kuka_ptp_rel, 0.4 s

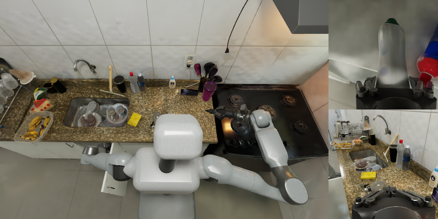R joints 14 -20 -40 115 75 -17 -62, 368 -251 347, 38 82 -42, 91 -42 0, 0. L joints 33 -37 72 -39 -111 -7 6, 337 591 -356, 47 13 -87, 27 -96 0, 74. Camera -162 -4 1275, 50 2 -87, 2 -100 -1

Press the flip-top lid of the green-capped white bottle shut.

L: PTP_REL {A1 0.15, A2 -0.88, A3 0.06, A4 1.63, A5 -0.25, A6 0.23, A7 0.61}
L: GRIP(33.4)
